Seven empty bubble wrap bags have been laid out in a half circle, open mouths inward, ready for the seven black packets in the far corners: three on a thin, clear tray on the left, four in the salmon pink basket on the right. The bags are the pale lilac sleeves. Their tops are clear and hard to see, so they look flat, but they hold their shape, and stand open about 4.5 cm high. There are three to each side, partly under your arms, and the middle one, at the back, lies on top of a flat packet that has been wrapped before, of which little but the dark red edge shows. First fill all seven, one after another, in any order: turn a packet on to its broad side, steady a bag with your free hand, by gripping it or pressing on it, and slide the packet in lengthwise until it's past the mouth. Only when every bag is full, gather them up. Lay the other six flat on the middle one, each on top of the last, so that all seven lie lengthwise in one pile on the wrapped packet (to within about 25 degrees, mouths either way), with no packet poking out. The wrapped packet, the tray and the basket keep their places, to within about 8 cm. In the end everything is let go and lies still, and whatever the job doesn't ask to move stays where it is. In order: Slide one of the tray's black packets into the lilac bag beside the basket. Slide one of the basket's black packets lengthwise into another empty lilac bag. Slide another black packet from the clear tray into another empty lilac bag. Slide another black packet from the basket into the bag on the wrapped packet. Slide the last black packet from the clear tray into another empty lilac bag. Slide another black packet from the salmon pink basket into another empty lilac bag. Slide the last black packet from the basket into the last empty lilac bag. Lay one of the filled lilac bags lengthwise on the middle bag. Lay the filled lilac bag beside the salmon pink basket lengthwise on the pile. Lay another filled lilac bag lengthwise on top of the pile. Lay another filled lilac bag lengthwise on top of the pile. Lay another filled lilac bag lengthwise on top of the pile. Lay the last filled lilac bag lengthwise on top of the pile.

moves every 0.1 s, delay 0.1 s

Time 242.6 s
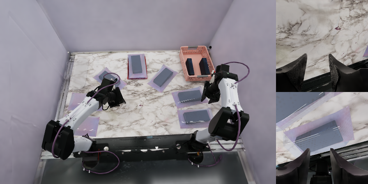C561 R606708353506598517595500469039 L476715351536583543587454517041

R497487548512496499500 L454499501500498515500
R497487548513496499500 L452500501499499515500
R496485555514494499500 L446500503498498517500
R496486548513495499500 L455500502498498514500
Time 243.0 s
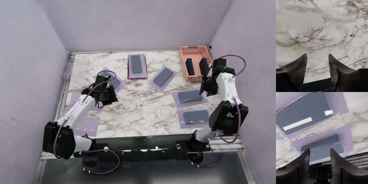C561 R606708365507597524597500474039 L464715354524586545592465520041

R496486549513494499508 L456502501495499513493
R497485550514494499508 L454504499492500511493
R497484556515493499506 L447504501490499511495
R496485548513493499500 L456504498491500509500
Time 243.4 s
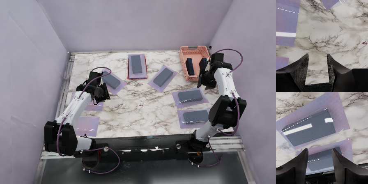C561 R605707376506595532598501478047 L451714358513589544594475524034

R496484548513492498500 L459503496490502507500
R496483550513492498500 L459503495488503506500
R496481557515491498500 L452502498486502505500
R496483549514492498500 L461502496487502503500
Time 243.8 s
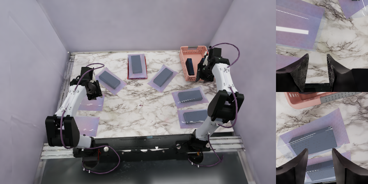C561 R604706388506592539599501483047 L438713361505593538595484527034

R496485548513492498505 L462503493486502503495
R495485549513491498505 L463502491485503502495
R495484555515491498500 L458501493485502502500
R495485549514492499500 L464502491487502501500
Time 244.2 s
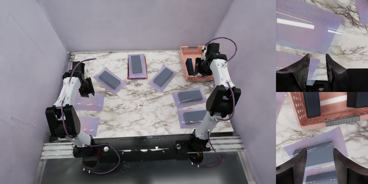C561 R604705400505589546599500489051 L426713364501596529595490530030

R496493538511493499500 L469502488487502501500
R497497531510494499500 L475501486487503501500
R497500527509495499500 L476500489489502501500
R497500525509496500500 L478501488489501501500
